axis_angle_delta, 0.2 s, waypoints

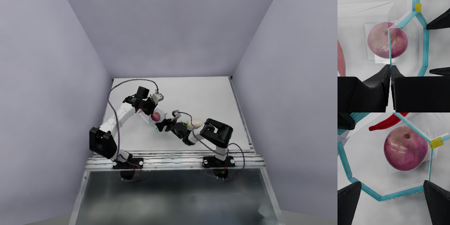R 263 77 92, 73 66 -16, 48 -67 -57, 87. L 312 138 161, 35 -42 -84, -78 -62 -1, 3. Camera -152 13 951, 50 1 -87, -1 -100 -2

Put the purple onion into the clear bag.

right position: -1.1 -3.9 1.5; rotation: -0.49 -0.15 0.86 6.2; gripper: 8.9
left position: 2.7 2.3 1.1; rotation: 0.89 -0.17 0.42 4.4; gripper: 0.0
